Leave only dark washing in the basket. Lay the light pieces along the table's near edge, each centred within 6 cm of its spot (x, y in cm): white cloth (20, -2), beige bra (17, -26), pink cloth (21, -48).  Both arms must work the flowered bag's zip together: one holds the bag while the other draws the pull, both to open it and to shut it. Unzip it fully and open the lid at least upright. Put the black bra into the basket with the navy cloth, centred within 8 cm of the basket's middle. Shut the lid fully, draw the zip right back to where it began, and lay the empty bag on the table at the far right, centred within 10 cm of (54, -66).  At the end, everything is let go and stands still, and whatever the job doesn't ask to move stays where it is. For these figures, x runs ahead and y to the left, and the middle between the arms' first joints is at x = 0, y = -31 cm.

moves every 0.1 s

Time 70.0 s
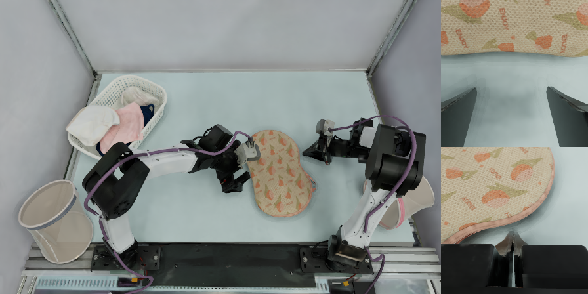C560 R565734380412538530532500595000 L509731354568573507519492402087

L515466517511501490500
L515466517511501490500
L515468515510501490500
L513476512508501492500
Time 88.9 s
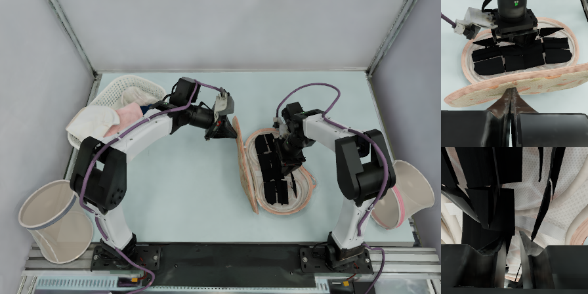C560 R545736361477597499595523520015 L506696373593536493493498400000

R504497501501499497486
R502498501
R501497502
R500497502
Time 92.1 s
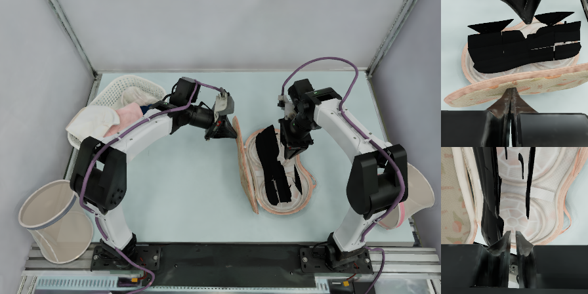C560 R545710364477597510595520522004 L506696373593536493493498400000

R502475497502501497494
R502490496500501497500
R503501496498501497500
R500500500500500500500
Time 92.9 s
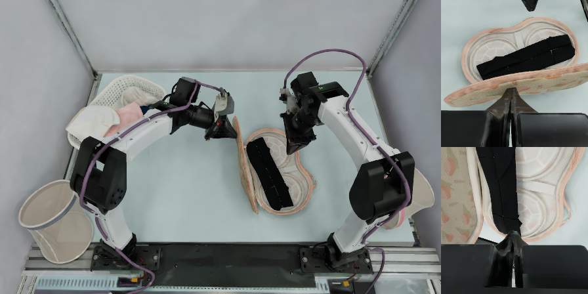C560 R545704363476596513595521523000 L506696373593536493493498400000

R500503501
R500503501
R500503501
R497512494498499497540 L497501499
R493520487497498494540 L495502498
R490528480496497491540 L492503498
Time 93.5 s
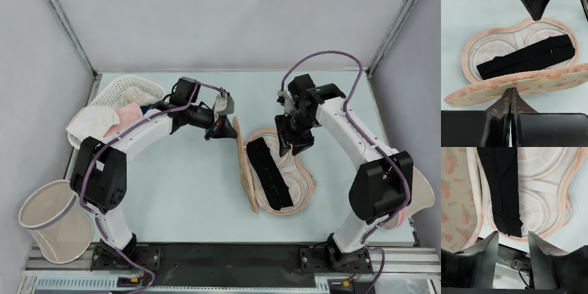C560 R543706361477597510595519524040 L506696373593536493493498400000

R490532476495498489540 L490504496
R493532480497499490540 L487505495
R495531484498500490532 L485505494
R497533489499501491510 L488502494
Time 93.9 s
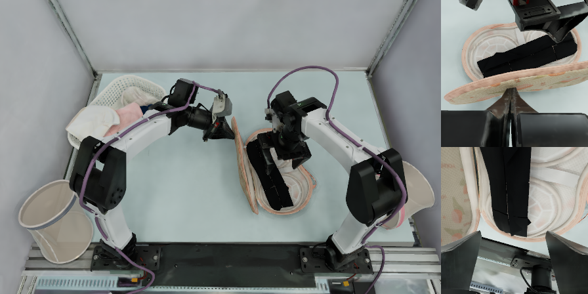C560 R539715354485599504595513528085 L504698373593536494494499400000

R497533492500501492505 L491499493
R499526497500501494500 L494496492
R500526500500501494500 L494496492
R501526502500501495500 L494496492
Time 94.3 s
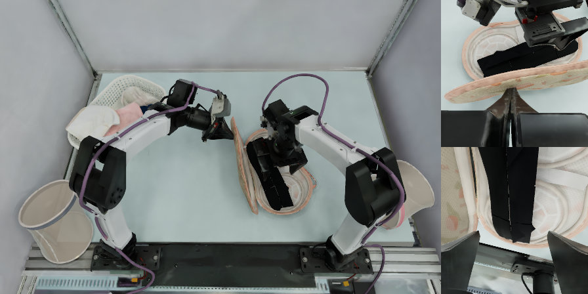C560 R538720352488599505595510529088 L504698373593536494494499400000

R501530500499501494500 L494496492
R503527498497501494500 L494496493
R503525499497501495500 L496495495
R503522499498501495500 L498496497
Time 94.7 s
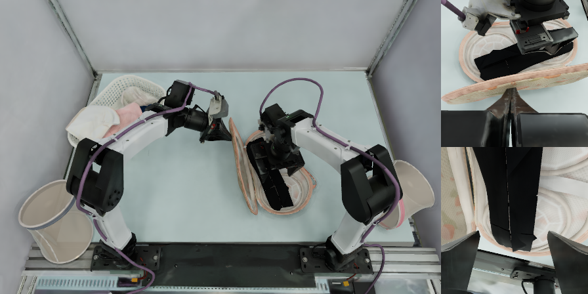C560 R537724352489599505595509529088 L503697372593536493493498400000

R503522498498501495500
R504523497497501495500
R503523497497501495500 L500503500
R504524497497501495500 L500502501
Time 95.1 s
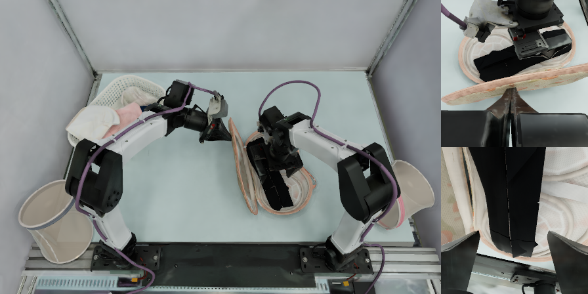C560 R536727352489599505595509529088 L502697371593535493493498400000

R504521497497501495500 L501502501
R505518497498501495500
R505515497498501495500
R505514496498501495500
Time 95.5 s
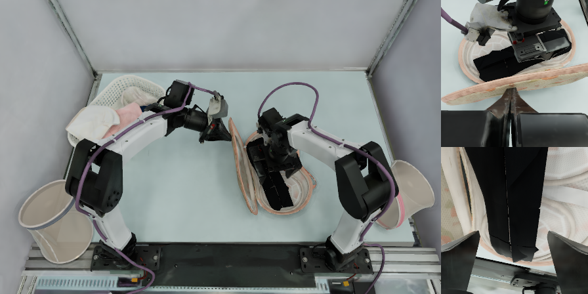C560 R536729353490599506595508529088 L502697371593535493493498400000

R505513496497500495500
R506513495497500495500
R506511496497501496500
R505507497498501497500
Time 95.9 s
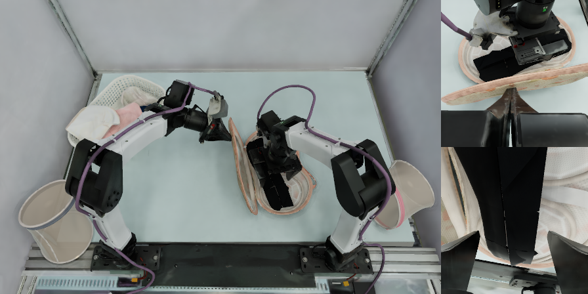C560 R537732352493600503596506528088 L502697371593535493493498400000

R502502499
hold
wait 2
R500503500
R500506500
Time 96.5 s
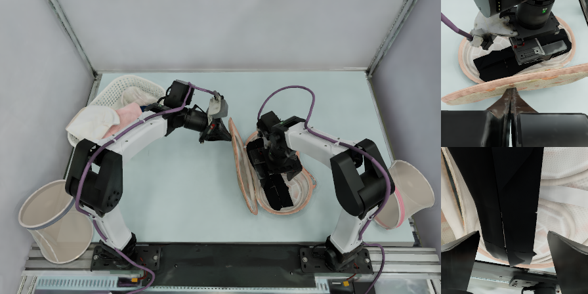C560 R538732352494600503596505528088 L502697371593535493493498400000

R500508500
R500510500
R499510500
R499510501
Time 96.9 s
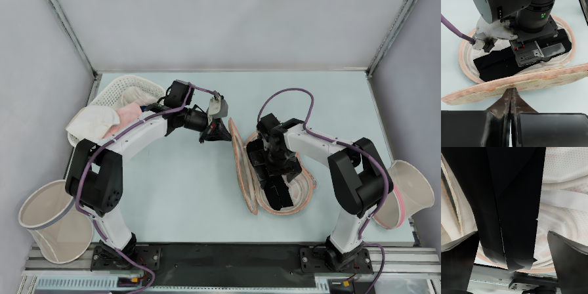C560 R538735351494600503596505528088 L502697371593535493493498400000

R499510501
R499510501
R499510501
R500500500
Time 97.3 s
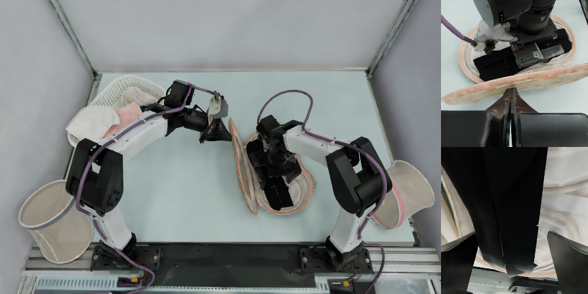C560 R538736351495600503596504528088 L502697371593535493493498400000

hold
R500499500
R500498500
R500497500
R499497500
R499495500
R499495500
R499494500
R499493500
R499492500
R499491500
R499490500
R498489500
R498491500501500496500
R498493501502500492500
R498493502503500492500
R499494504502501495500
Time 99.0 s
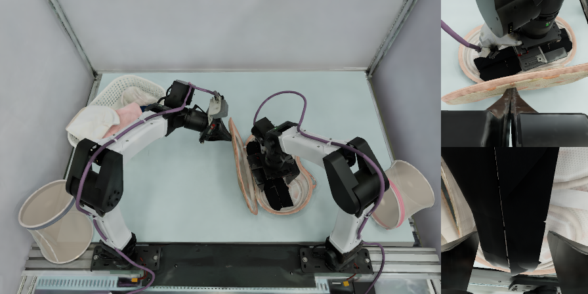C560 R537736350500600504596499529088 L502697371593536493493498400000

R501493505502501497460
R501493506501501499460
R500493505501501499460
R500495505501501500460
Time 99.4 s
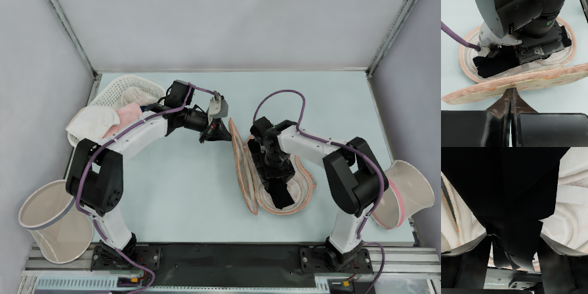C560 R538735350503600504596497529056 L502697371593536493493498400000

R499498505501501500460
R499501505502501501460
R499505505501501500460
R499511505501501500467
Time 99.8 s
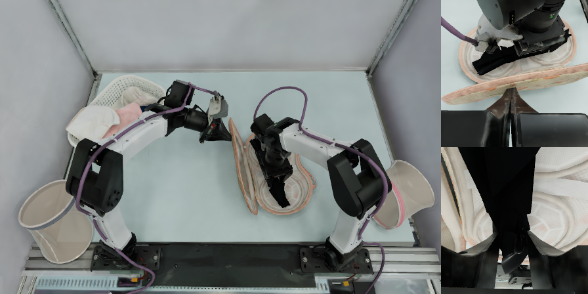C560 R538732350502600504596497528034 L502697371593536493493498400000

R499511504500501500468
R499511504500501500468
R499511504
R499511504
R499511504
R499511504
R499511504
R499511504
R499511504
R499511504
R499503504500501500514
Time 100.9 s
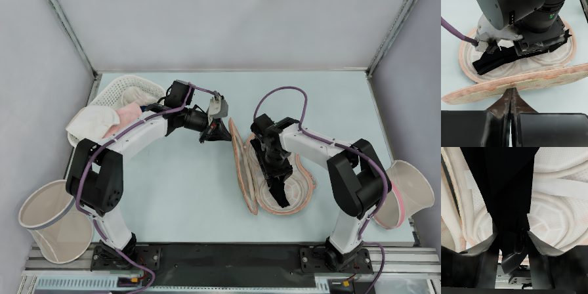C560 R538732350502600505596497528034 L502697371593536493493498400000

R499495504500501500512
R499498504500501500511
R499501504
R499504504
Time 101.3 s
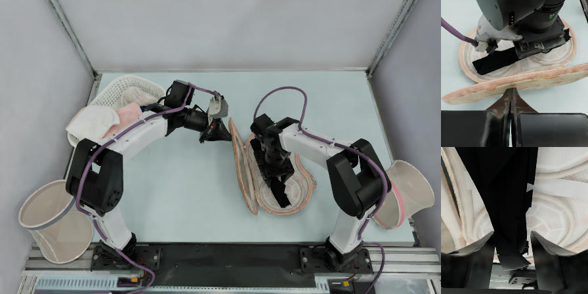C560 R538732350502600504596496528045 L502697371593536493493498400000

R499507504
R499507504
R499507504
R499507504
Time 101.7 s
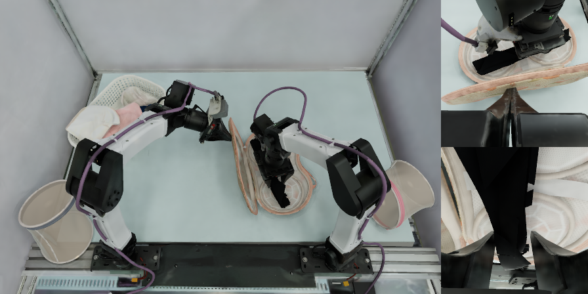C560 R538732350503600504596496528045 L502697371593536493493498400000

R499507504501500500460
R499507504501500500460
R499507504501500501466
R499509505501500501469
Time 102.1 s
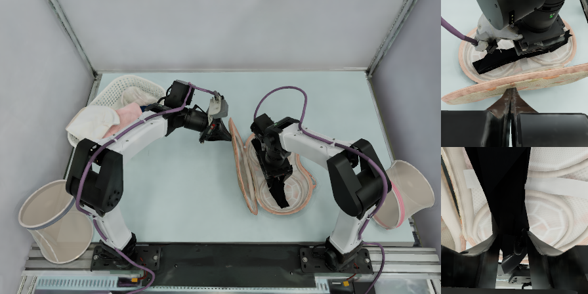C560 R538731350503600504596496528033 L502697371593536493493498400000

R499509504501500501469
R499509504501500501469
R499509504
R499509504
R499509504
R499509504
R499509504
R499509504
R499509504
R499509504
R498503503
R498497502
R498493501500500500490
R498489501
R498485501
R498481501
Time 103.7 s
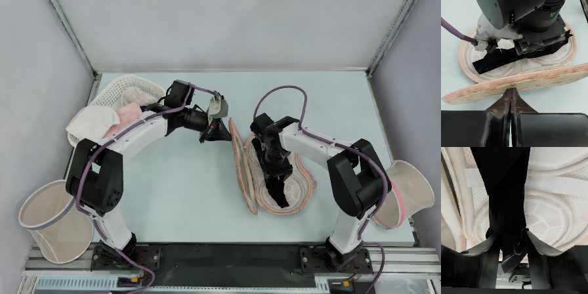C560 R538731350503600504596496528032 L502697371593536493493498400000

R498475501
R498470503
R498473503
R499478502
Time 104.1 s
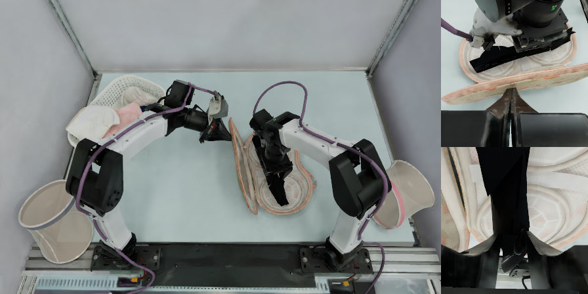C560 R537727351503600503596496528032 L502697371593536493493498400000

R500484501
R499485501
R498485502
R498485503503500502490
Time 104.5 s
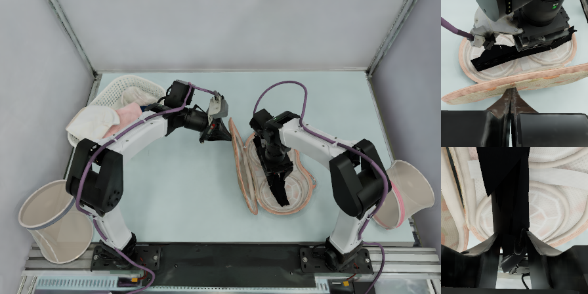C560 R538726350504600502596495528032 L502697371593536493493498400000

R498486503503500502490
R498489503503500502490
R499493502
R500498501
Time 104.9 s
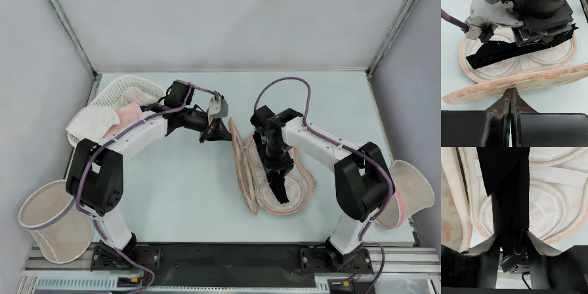C560 R537723351502600505596496528032 L502697371593536493493498400000

hold
hold
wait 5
R503489503500501501490
R506476507501501503490
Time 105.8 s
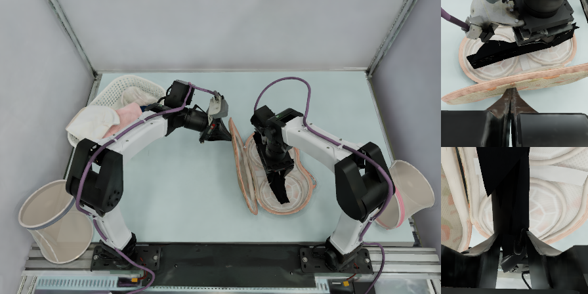C560 R537722351503600505596496528032 L502697371593536493493498400000

R509464513503502505490
R512457517504503506490
R516460523504503506490
R517466526504502506490
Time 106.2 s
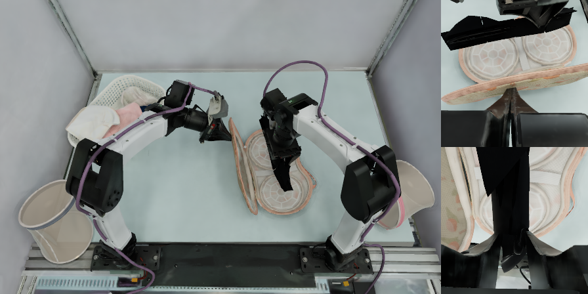C560 R541710358498599511597499522032 L502697371593536493493498400000

R514478521502501504490
R513487525501501503490
R513493529500501503490
R512497532500501503490
